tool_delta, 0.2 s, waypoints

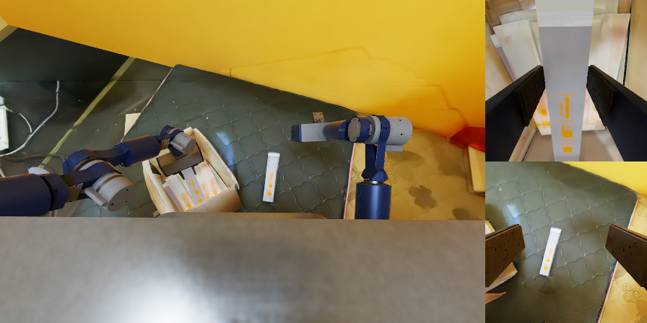R 213 621 415, -3 84 54, 100 -1 6, 86. L -226 895 390, 0 100 0, 90 0 44, 44. Base. Camera 993, 0 89 45, 100 0 0

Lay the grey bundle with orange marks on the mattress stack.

R501500499 L503501488500500502494 B500500500
